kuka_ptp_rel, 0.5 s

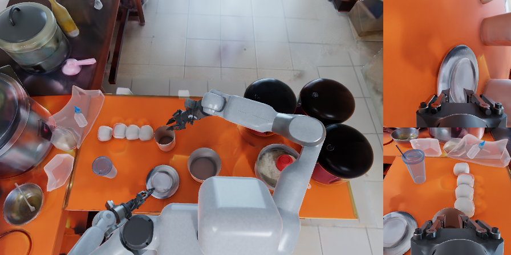R joints 52 71 -89 88 87 -23 -35, 465 179 243, -5 67 -74, 100 7 0, 29. L joints 152 -39 -64 -125 -114 22 12, 193 259 37, 59 -55 -59, 43 -40 80, 29. Camera 4 50 1290, 40 1 -92, 3 -100 0

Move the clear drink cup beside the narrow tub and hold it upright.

R: GRIP(30.3)
L: PTP_REL {A1 3.87, A2 -3.05, A3 -5.15, A4 -1.66, A5 -0.17, A6 3.01, A7 1.08}
L: GRIP(30.3)
